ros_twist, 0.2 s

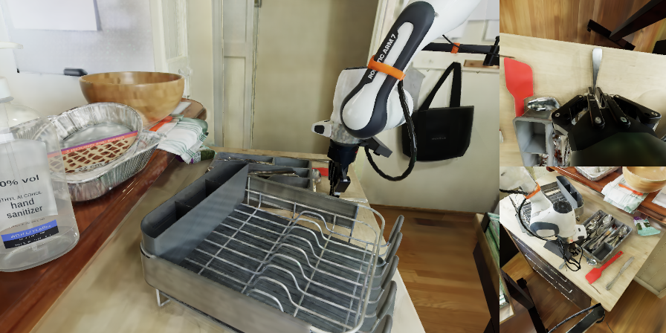R 451 -186 13, 1 1 -100, -40 92 0, 12. Camera 381 608 451, 35 -84 -43, -92 -40 3

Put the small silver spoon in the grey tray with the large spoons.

twist: {linear: {x: -0.031, y: -0.010, z: 0.111}, angular: {x: 0.00, y: 0.00, z: 0.00}}
gripper: {position: 0.000}
